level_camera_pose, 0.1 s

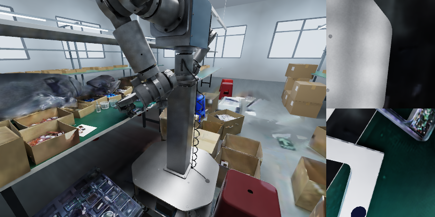R -183 380 975, -5 100 4, 74 6 -67, 65, tips -106 -37 152, -142 -110 148, -114 -125 150, -52 -80 41, -35 -101 42. L -169 360 853, 41 91 10, -87 42 -25, 74, tips -107 44 149, -135 119 148, -114 140 148, -46 83 41, -29 104 39. Camera 401, 0 37 93, 100 0 0
R454595494495600504574506433065t500500500i500500500m500500500r500500500l500500500 L458590463541591510413542475074t500500500i500500500m500500500r500500500l500500500

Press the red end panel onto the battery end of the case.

R454595493496600503574505433062r500500499 L458590464541591510413542475072
